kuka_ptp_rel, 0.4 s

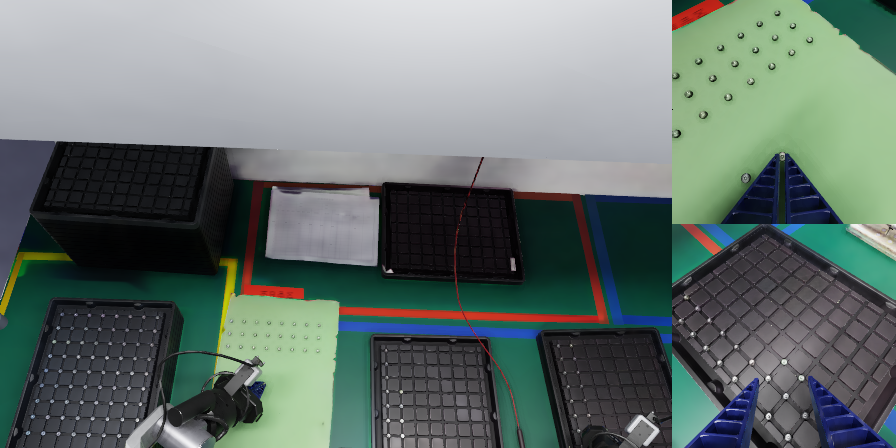R joints 24 -34 -25 -121 -20 61 -52, 263 -567 107, 53 -47 -71, -67 -74 0, 47. L joints -4 50 -29 -106 47 33 101, 368 180 16, 53 -46 -71, -65 -76 0, 7. Camera 66 33 1302, 50 -1 -87, 3 -100 2

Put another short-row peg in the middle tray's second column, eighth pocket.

L: PTP_REL {A1 -5.81, A2 -2.45, A3 -2.43, A4 -3.45, A5 -1.33, A6 7.12, A7 -0.87}
L: GRIP(3.8)
